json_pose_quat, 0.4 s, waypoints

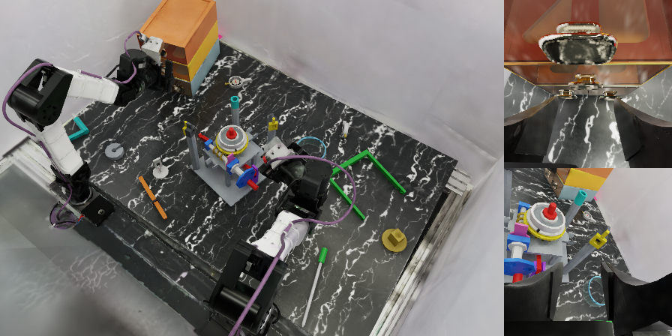R 350 -119 230, 39 92 -9, 81 -29 51, 50. L 433 378 107, 87 26 -41, 28 -96 0, 73. Camera -167 -423 1105, 42 31 -85, 60 -80 1
{"right": {"position": [0.350, -0.119, 0.230], "rotation": [0.212, -0.486, -0.555, -0.641], "gripper": 0.050}, "left": {"position": [0.433, 0.378, 0.107], "rotation": [0.080, -0.831, -0.120, -0.537], "gripper": 0.073}}

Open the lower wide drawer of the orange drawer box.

{"left": {"position": [0.449, 0.381, 0.119], "rotation": [0.077, -0.823, -0.117, -0.550], "gripper": 0.063}}
